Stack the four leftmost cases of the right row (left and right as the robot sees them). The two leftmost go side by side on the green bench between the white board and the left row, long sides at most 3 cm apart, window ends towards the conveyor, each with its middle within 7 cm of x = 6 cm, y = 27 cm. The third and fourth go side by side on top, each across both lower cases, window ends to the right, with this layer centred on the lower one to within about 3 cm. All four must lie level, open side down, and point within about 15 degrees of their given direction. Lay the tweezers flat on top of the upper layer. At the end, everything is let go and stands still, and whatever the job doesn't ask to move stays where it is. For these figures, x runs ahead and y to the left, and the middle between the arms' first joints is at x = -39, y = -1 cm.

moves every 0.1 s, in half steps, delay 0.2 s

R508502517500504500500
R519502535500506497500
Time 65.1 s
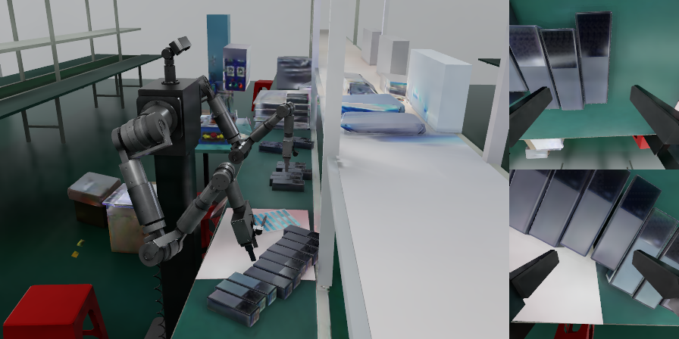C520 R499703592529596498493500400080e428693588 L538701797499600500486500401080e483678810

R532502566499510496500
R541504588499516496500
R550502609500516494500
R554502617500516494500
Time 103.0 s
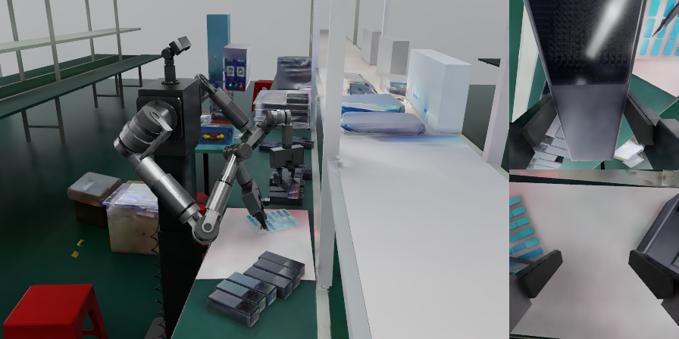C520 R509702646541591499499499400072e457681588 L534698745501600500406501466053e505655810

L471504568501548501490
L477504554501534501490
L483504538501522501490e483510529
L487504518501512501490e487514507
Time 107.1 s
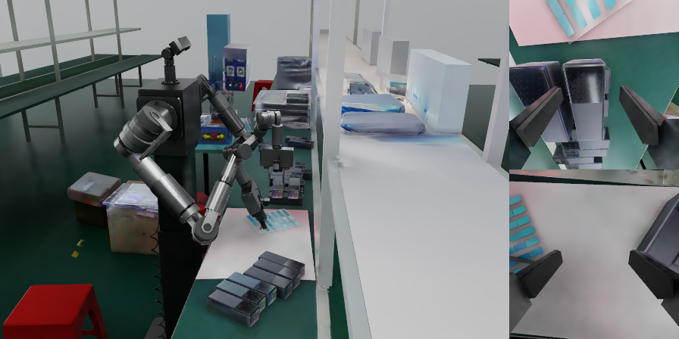C520 R509702646541591499499499400072e457682588 L522701746499600501401499514055e497666807

L467520386500508500492e478510394
L469526387499508501491e468512398
L465530383497508503493
L467530394500508500492
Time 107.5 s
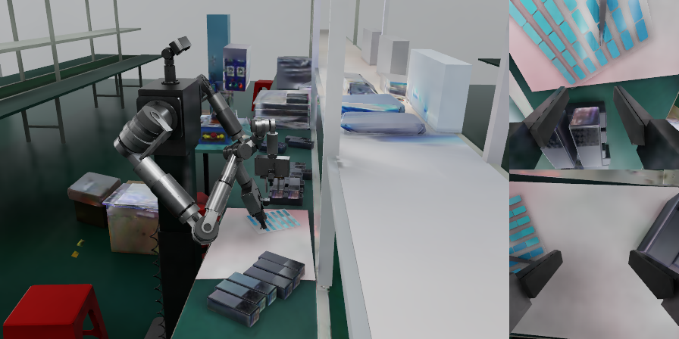C520 R509702646541591499499499400072e457682588 L517705722500600501402500519043e495667787

L471526404500506500493
L479518430500504500495e474498440
L485510454500504500500e476502454
L488506476
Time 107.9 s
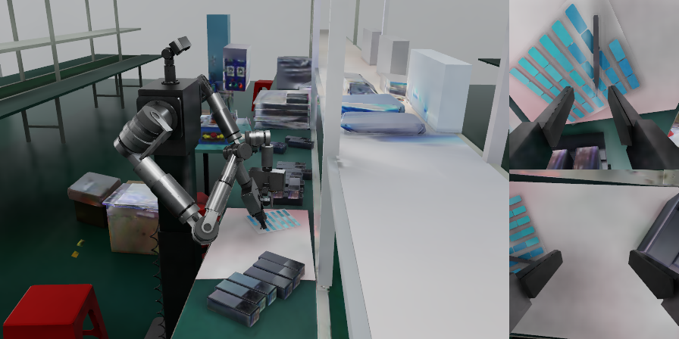C520 R509702646541591499499499400072e457682588 L511711701500600500403500524033e491666771

L496502493
hold
hold
hold
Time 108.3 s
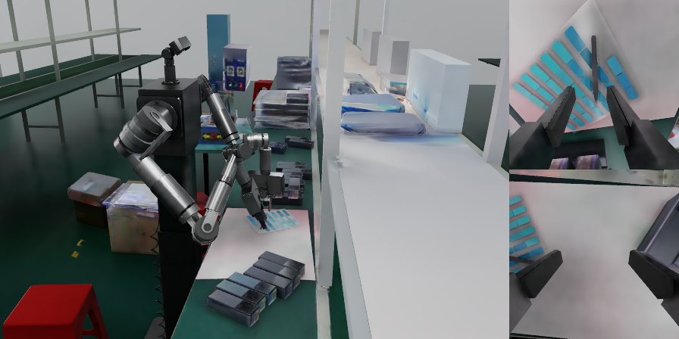C520 R509702646541591499499499400072e457682588 L509712697500600500403500525031e488666767

L498514504
L497528508500498500500
L495546515501496501500
L494560517501496501500
L495552513e469532507
L497538506e469526499
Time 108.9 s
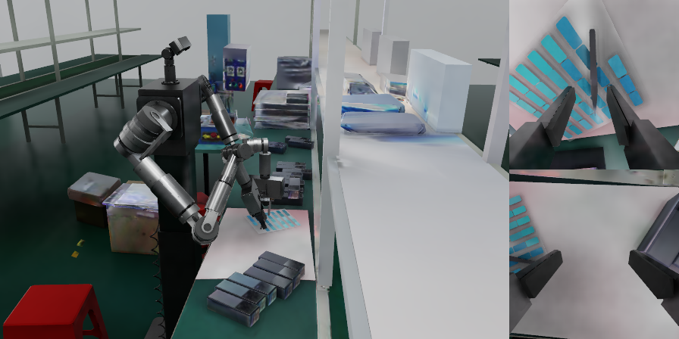C520 R509702646541591499499499400072e457682588 L509719698500600500403500524031e486669769

L493526498
L497518500
L500510500500500500469
L500502500500500500469e492506497
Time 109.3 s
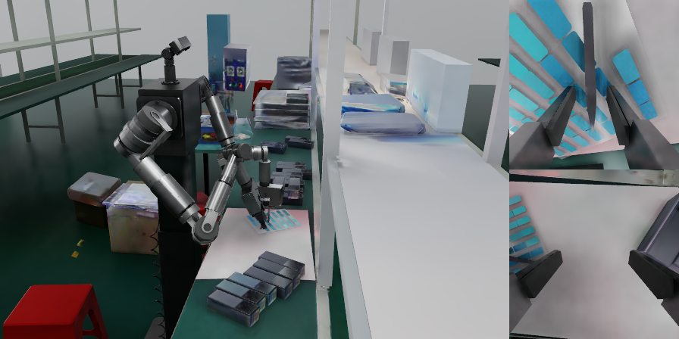C520 R509702646541591499499499400072e457682588 L508726699499600500403499523031e482673770

L501500501500500500490e492506497
L497500500500498500493
L497500500500498500493
L500502500500500500493
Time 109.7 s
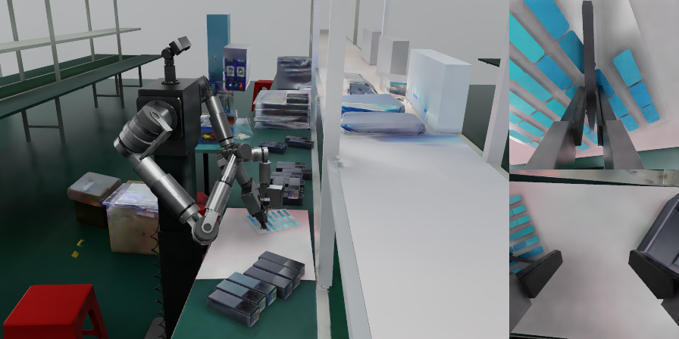C520 R509702646541591499499499400072e457682588 L509727699500600500403500523008e481674769

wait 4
L500482500
L500466500
L503450503
L507438507
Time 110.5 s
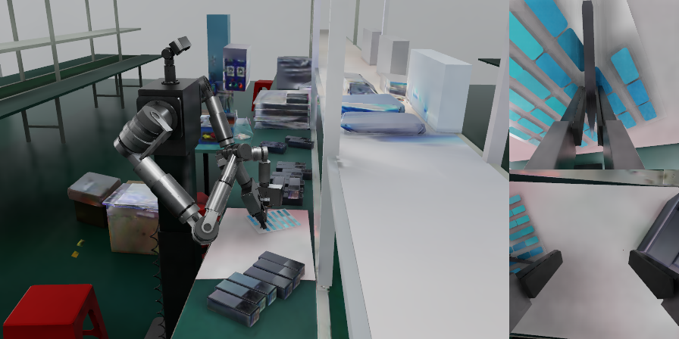C520 R509702646541591499499499400072e457682588 L508726700499600501403499522008e481674769

L519436529499478499493
L526438549499458499493
L532442566497452500493
L537444578497450500493
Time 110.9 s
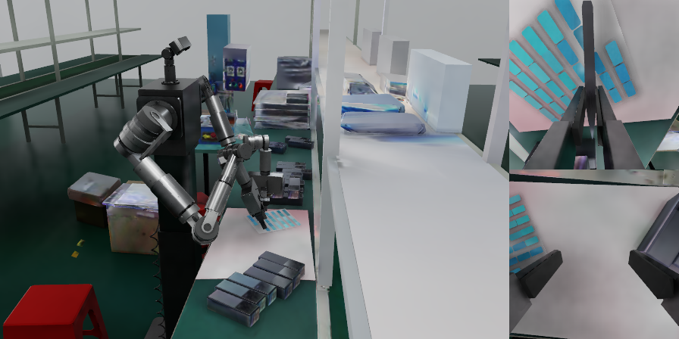C520 R509702646541591499499499400072e457682588 L509713705499600501401499511008e483673769

L541456588500450500493e529496552
L542466592500450500493e534494566
L551478605500452497493
L547488606499452499493
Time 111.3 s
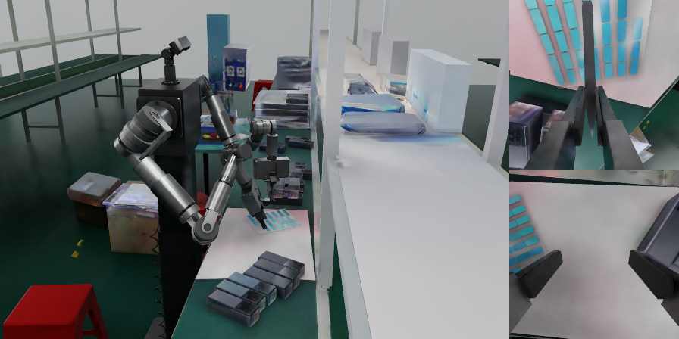C520 R509702646541591499499499400072e457682588 L517703722498600500404498472008e485673777

L544494606500452500493e515502578
L543498605500452500493e519496586
L543498602503458500493
L539496592501462499493
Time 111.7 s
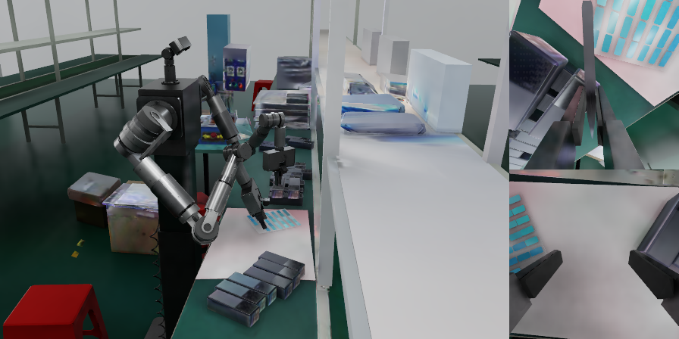C520 R509702646541591499499499400072e457682588 L526700744498600499421498439008e488674790

L529496566501472499493
L518498543500482500493e508492541
L509500522500490500493e509492530
L505500512
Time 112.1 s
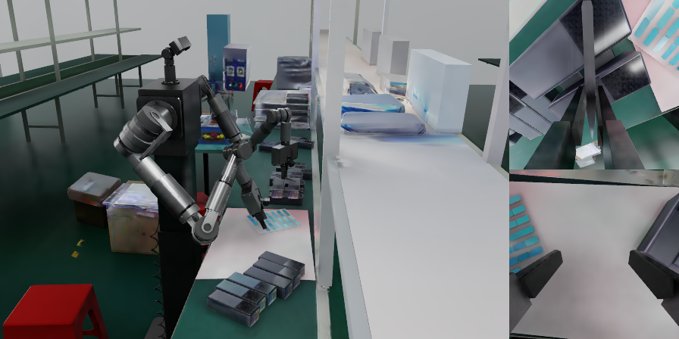C520 R509702646541591499499499400072e457682588 L533700760499600499438499421008e489674801

hold
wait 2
L501512501
L501526501
L499530501
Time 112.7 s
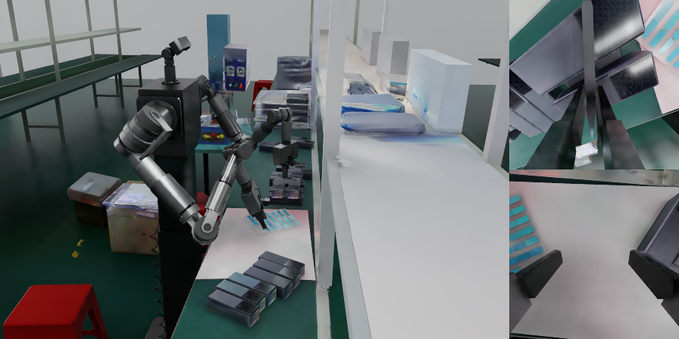C520 R509702646541591499499499400072e457682588 L534700762499600500440499420008e490673804

L497526503
L497520503e501500524
L499518501e503496524
L503510506501500499519
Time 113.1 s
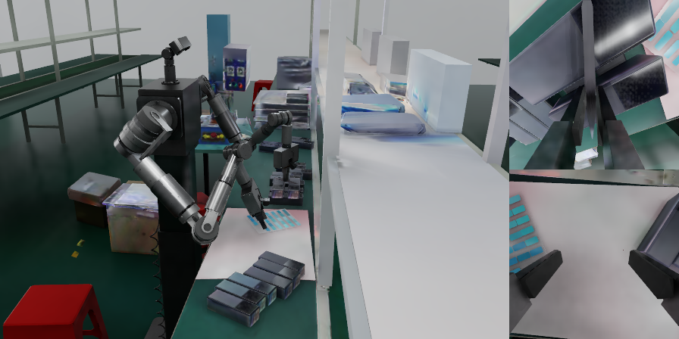C520 R509702646541591499499499400072e457682588 L535704761500600499441499420008e489674806

L500502503500500500519
L499500501500500500506
hold
hold
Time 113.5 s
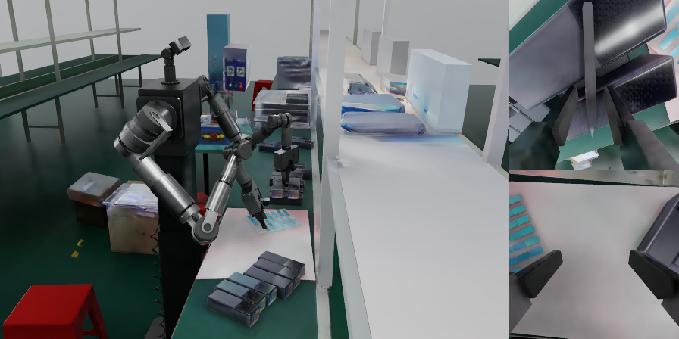C520 R509702646541591499499499400072e457682588 L535706762500600500440500420026e489674808

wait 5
L500488500
L501474499
L499458499500500500505
L497446500500500500505
L494440505499502499521e529470508
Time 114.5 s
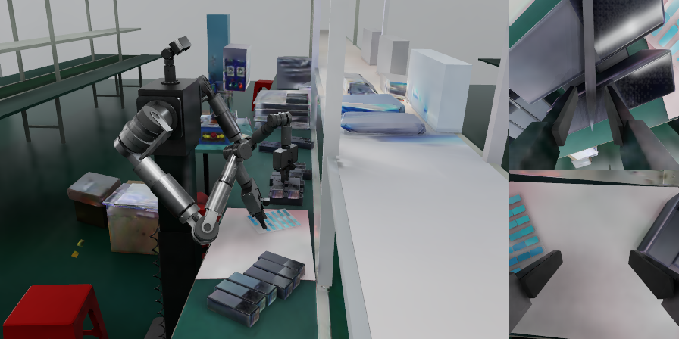C520 R509702646541591499499499400072e457682588 L533704763499600501441500419028e490673808

L490436507499502499520e532466517
L494450511501500499514
L497466506499500499509
L499482501e512484516
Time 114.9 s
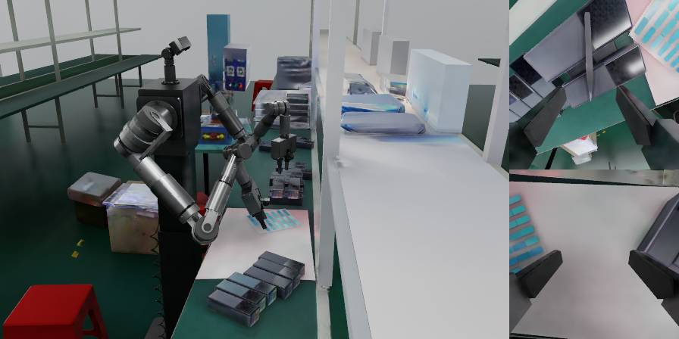C520 R509702646541591499499499400072e457682588 L531692764499600500440499420055e495668808

L500494500e509488516
L503498506
hold
hold
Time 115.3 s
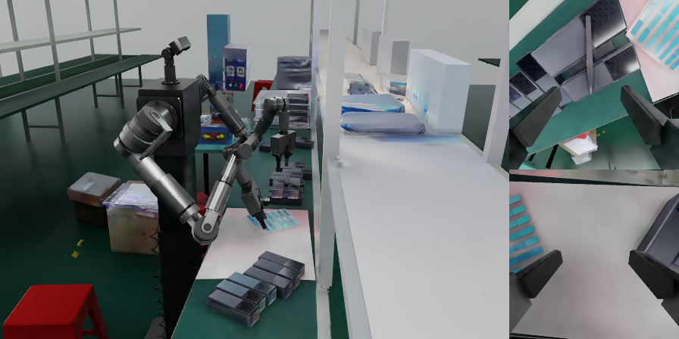C520 R509702646541591499499499400072e457682588 L531688764499600499440499420060e497666810

hold
hold
hold
hold
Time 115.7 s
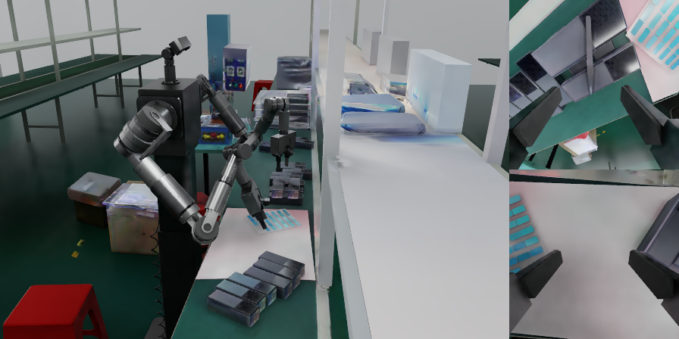C520 R509702646541591499499499400072e457682588 L531688764499600499440499420060e497666810

hold
hold
hold
hold
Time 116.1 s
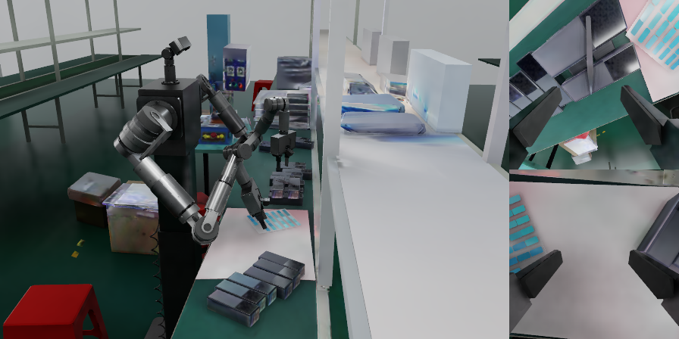C520 R509702646541591499499499400072e457682588 L531688764499600499440499420060e497666810

hold
hold
hold
hold
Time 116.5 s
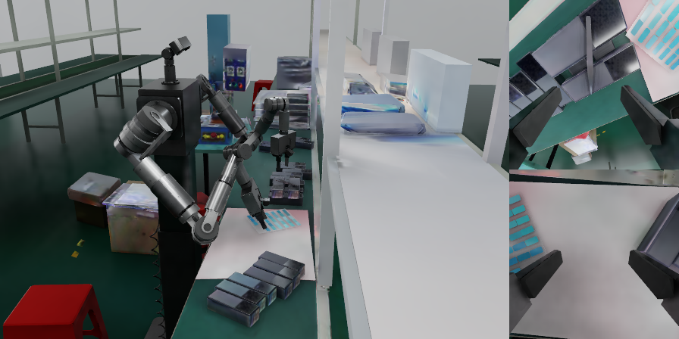C520 R509702646541591499499499400072e457682588 L531688764499600499440499420060e497666810

done
